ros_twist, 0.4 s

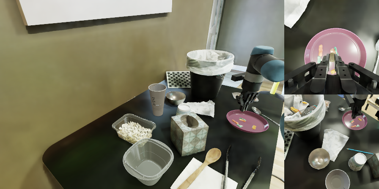R 341 -251 87, 3 -1 -100, -43 -90 0, 10. Camera 207 598 553, 63 -62 -47, -71 -70 -4

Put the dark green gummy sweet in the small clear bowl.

twist: {linear: {x: 0.290, y: 0.093, z: 0.053}, angular: {x: -0.09, y: -0.22, z: -0.11}}
gripper: {position: 0.000}
